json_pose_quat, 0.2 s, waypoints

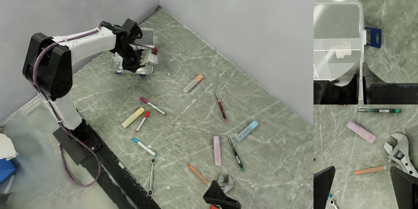R 239 -220 142, 86 17 -48, -12 -86 -50, 89. L 364 364 40, 24 -28 -93, -74 -67 1, 5. Camera 162 4 748, 21 22 -95, 72 -69 0
{"right": {"position": [0.239, -0.220, 0.142], "rotation": [0.198, -0.842, 0.179, -0.469], "gripper": 0.089}, "left": {"position": [0.364, 0.364, 0.040], "rotation": [0.080, 0.898, -0.399, 0.167], "gripper": 0.005}}

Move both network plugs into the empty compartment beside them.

{"left": {"position": [0.367, 0.365, 0.042], "rotation": [0.079, 0.900, -0.395, 0.169], "gripper": 0.026}}
